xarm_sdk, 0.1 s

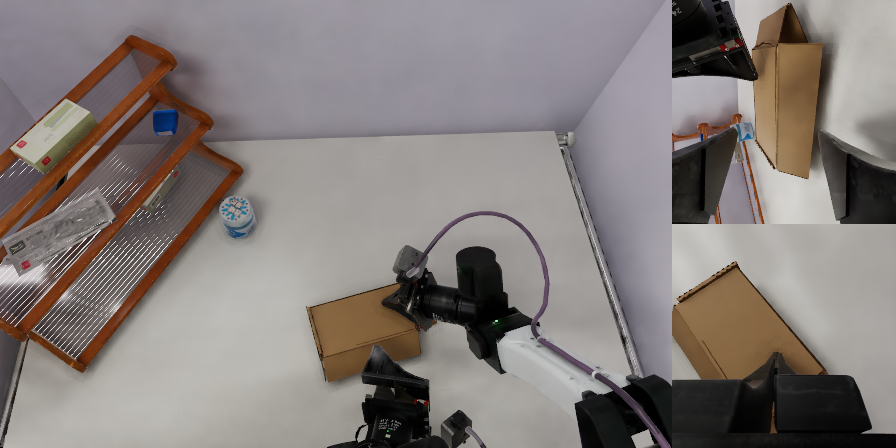R 339 -101 72, 37 82 -44, 91 -42 -3, 0. L 219 -81 76, 86 -31 -42, -47 -12 -87, 86. Camera 58 13 918, 46 -3 -89, -4 -100 1
right.set_servo_cartesian([339.2, -100.8, 71.8, -176.6, -63.9, 62.1])
right.set_gripper_position(0)
left.set_servo_cartesian([218.8, -81.1, 75.6, -115.4, -14.5, -103.0])
left.set_gripper_position(842)

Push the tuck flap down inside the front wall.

right.set_servo_cartesian([343.2, -100.6, 72.4, -177.7, -64.4, 62.7])
left.set_servo_cartesian([226.2, -76.7, 63.9, -115.3, -12.4, -101.4])
left.set_gripper_position(847)
